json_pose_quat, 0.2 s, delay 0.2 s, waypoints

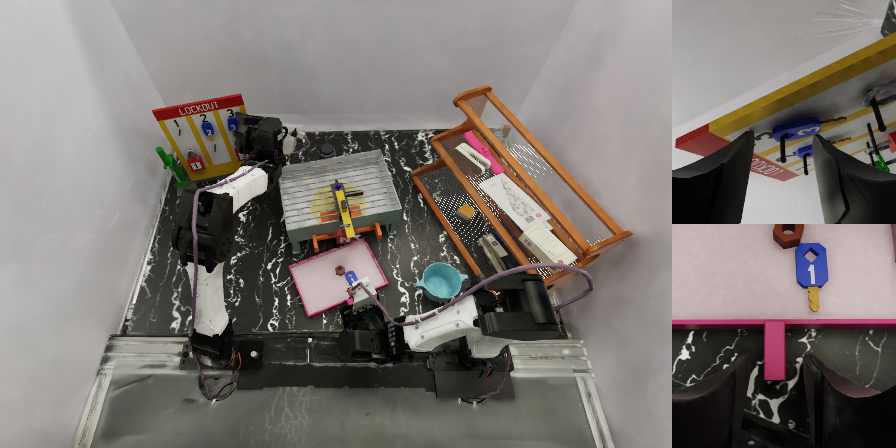R 112 -28 25, 80 33 -50, 39 -92 1, 44. L 571 286 230, 87 45 -19, -34 27 -90, 48. Camera -192 2 962, 51 2 -86, 1 -100 -2
{"right": {"position": [0.112, -0.028, 0.025], "rotation": [0.095, -0.847, -0.173, -0.493], "gripper": 0.044}, "left": {"position": [0.571, 0.286, 0.230], "rotation": [0.598, -0.563, 0.528, -0.216], "gripper": 0.048}}

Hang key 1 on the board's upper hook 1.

{"right": {"position": [0.112, -0.028, 0.065], "rotation": [0.105, -0.850, -0.223, -0.466]}, "left": {"position": [0.531, 0.276, 0.220], "rotation": [0.596, -0.562, 0.532, -0.213]}}
